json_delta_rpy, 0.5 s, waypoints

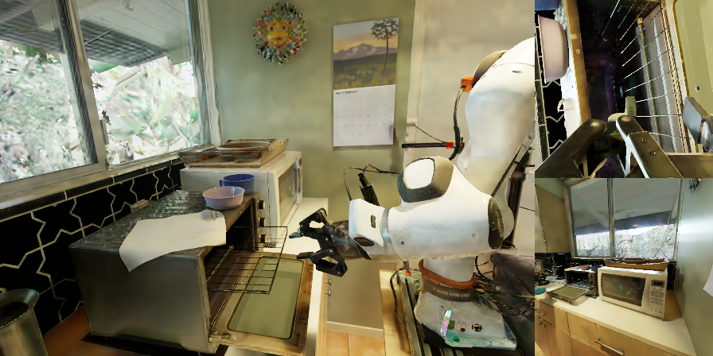R 347 238 213, 88 -30 -38, -36 10 -93, 45. Camera 214 749 498, 35 -91 -24, -93 -35 -5

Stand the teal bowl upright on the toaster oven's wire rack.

{"arm": {"position": {"x": -8.0, "y": 19.0, "z": 43.9}, "rotation": {"roll": 6.1, "pitch": 4.8, "yaw": -0.9}}}
